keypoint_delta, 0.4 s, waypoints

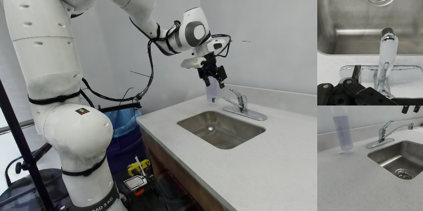R 234 205 766, 23 97 11, -43 1 90, 87. Camera 396, -5 31 95, 98 17 0

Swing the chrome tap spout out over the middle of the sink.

R494484495503501497498501505
